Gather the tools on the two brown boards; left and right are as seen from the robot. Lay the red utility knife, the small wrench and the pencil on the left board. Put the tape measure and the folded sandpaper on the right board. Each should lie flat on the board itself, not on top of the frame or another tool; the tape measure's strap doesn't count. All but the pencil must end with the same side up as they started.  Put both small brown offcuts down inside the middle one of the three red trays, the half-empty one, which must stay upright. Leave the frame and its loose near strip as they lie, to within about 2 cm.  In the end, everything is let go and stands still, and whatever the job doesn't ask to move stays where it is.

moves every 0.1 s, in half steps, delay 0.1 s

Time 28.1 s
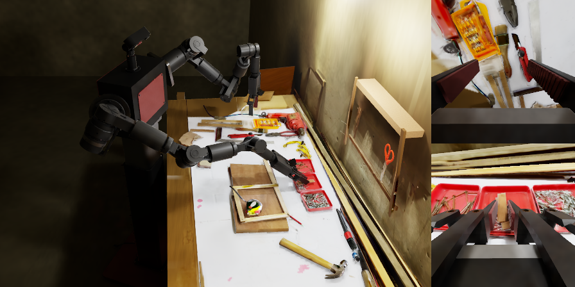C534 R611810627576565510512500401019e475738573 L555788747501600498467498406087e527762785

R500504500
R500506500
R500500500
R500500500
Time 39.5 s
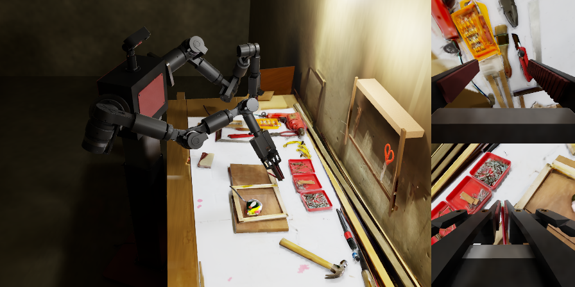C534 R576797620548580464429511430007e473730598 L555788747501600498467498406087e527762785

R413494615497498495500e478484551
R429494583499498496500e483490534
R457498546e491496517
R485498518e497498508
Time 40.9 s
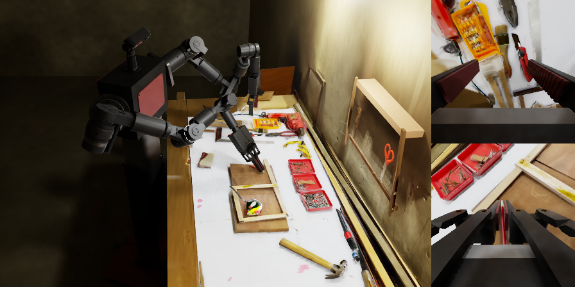C534 R559805642554577468436514425007e469734603 L555788747501600498467498406087e527762785

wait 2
R502502500
R502504500
R500504500
R500506500
R500506500e503486505
R500506500e506484503
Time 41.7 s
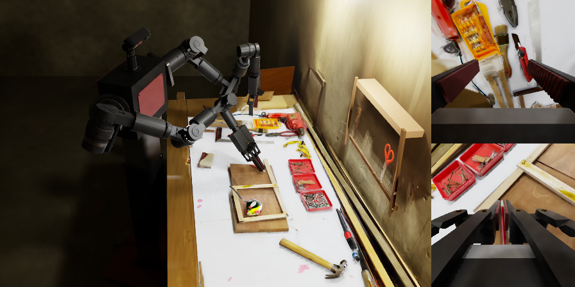C534 R559806643555578468436514424007e469734602 L555788747501600498467498406087e527762785

hold
R502504500
R500506500
R500506500
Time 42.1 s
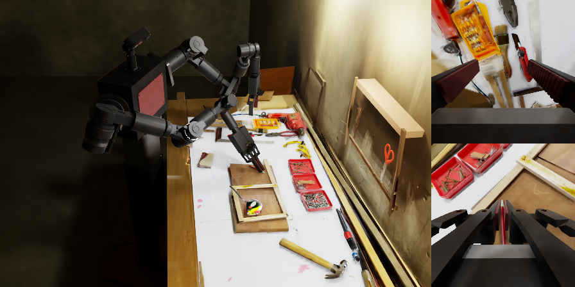C534 R559807643554578468436514424007e470733602 L555788747501600498467498406087e527762785

R500506500e501490506
R500504500e501488506
R500500500
R500500500
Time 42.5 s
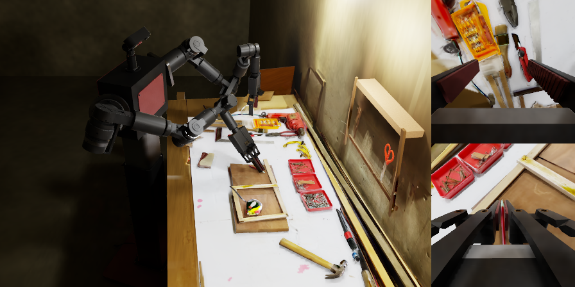C534 R560807643555577468436514424007e470732602 L555788747501600498467498406087e527762785

hold
hold
R500500500500500500514
R500500500500500500512
R500500500500500500509
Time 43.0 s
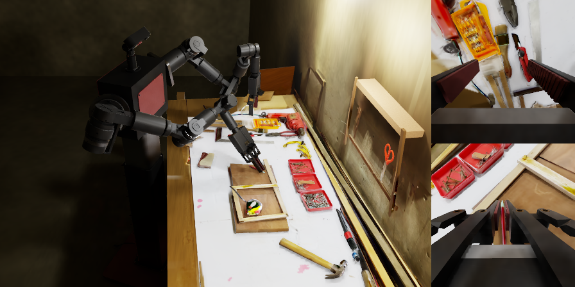C534 R560807643555577469437515424013e470731602 L555788747501600498467498406087e527762785

hold
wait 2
R500472500
R500444500
R502434498
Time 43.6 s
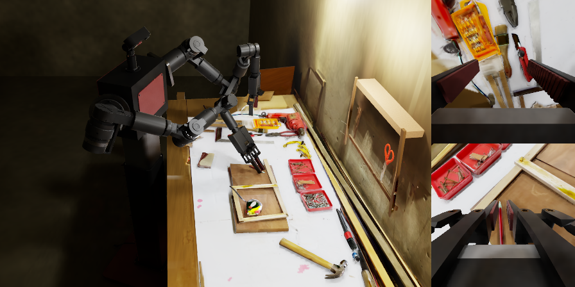C534 R559805642554578468436513425017e471731601 L555788747501600498467498406087e527762785

R502432502
R487438508506506501540
R473444518512512504540
R468446524514512504540e510464503
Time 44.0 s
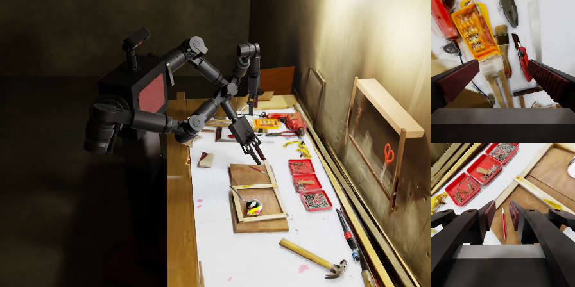C534 R557792642552579468433515427037e473725600 L555788747501600498467498406087e527762785

R466446523514512504539e510464499
R482466514508504501527
R497490504502500500515
hold
